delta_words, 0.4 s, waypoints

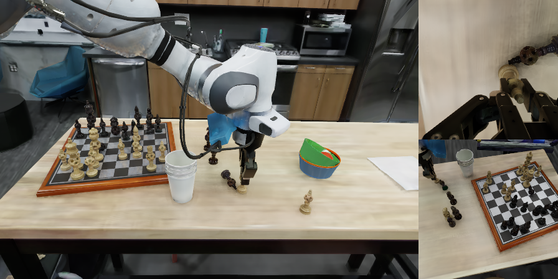R 108 436 559, 0 100 0, -2 0 100, 21. Camera 481, 1 49 87, 100 -3 0

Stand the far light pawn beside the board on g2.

R left 2 up 40 near 1 tipaway 0 close 20
